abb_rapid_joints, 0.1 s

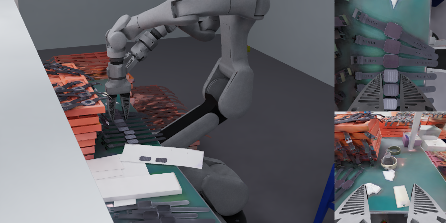R joints -114 -38 25 -152 92 -62 -56, 190 -288 123, 75 -1 -66, -1 -100 0, 119. L joints -11 12 115 -76 -44 54 -51, 277 31 29, 0 0 -100, -100 1 0, 46. Base. Camera 741 1810 813, -33 -86 -38, -93 36 0
T_ROB_R: MoveAbsJ [-114.2,-38.0,24.9,-151.7,91.6,-62.2,-56.1], vmax, fine, tool0;
T_ROB_R: g_MoveTo 118.8;
T_ROB_L: MoveAbsJ [-10.7,12.4,114.8,-76.4,-44.2,53.7,-51.1], vmax, fine, tool0;
T_ROB_L: g_MoveTo 45.7;
Set_base [0.0,0.0,0.0];

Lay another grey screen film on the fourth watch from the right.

T_ROB_L: MoveAbsJ [-10.7,12.4,114.9,-76.4,-44.1,53.7,-51.2], vmax, fine, tool0;
T_ROB_L: g_MoveTo 46.0;
Set_base [-0.2,0.1,0.0];
